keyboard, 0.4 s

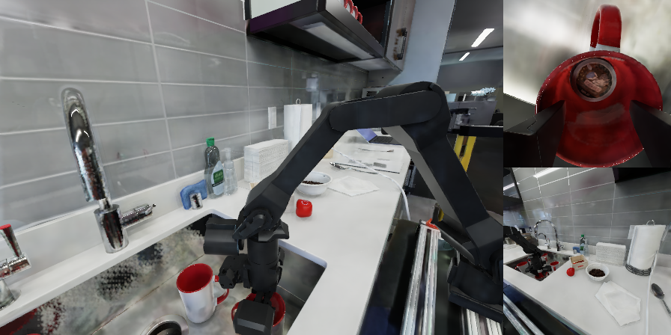R 11 414 305, 0 100 1, 27 0 96, 51. Camera 349, -1 31 95, 100 4 0

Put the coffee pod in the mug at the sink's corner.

> d1 r29 x1
